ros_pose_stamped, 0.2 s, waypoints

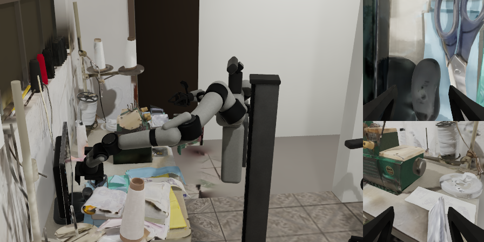R 393 -508 146, 73 68 -7, 69 -73 0, 61. L 588 369 73, 31 -34 -89, -90 -40 -16, 59. Base. Camera 20 1675 834, 14 -93 -34, -99 -15 0
right_pose: {position: {x: 0.3932, y: -0.5084, z: 0.1457}, orientation: {x: -0.680, y: -0.271, z: -0.633, w: 0.250}}
right_gripper: {position: 0.0606}
left_pose: {position: {x: 0.5883, y: 0.3690, z: 0.0727}, orientation: {x: 0.803, y: -0.546, z: 0.232, w: 0.055}}
left_gripper: {position: 0.0594}
base: {forward: 0.0000, left: 0.0000, turn_left: 0.000}

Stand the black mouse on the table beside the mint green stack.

right_pose: {position: {x: 0.3932, y: -0.5085, z: 0.1456}, orientation: {x: -0.682, y: -0.273, z: -0.633, w: 0.244}}
right_gripper: {position: 0.0625}
left_pose: {position: {x: 0.5902, y: 0.3699, z: 0.0616}, orientation: {x: 0.768, y: -0.592, z: 0.242, w: 0.043}}
left_gripper: {position: 0.0604}
base: {forward: -0.0001, left: 0.0000, turn_left: -0.001}
